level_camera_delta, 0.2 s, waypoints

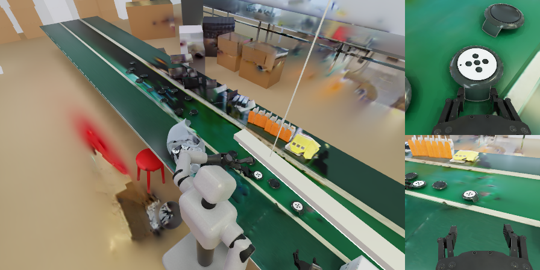R 512 1111 268, 47 24 85, 88 -3 -48, 72. L 392 1334 896, 82 57 -11, -13 0 -99, 38. Camera 1348, 0 70 71, 100 0 0

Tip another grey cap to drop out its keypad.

L498504501501500501462
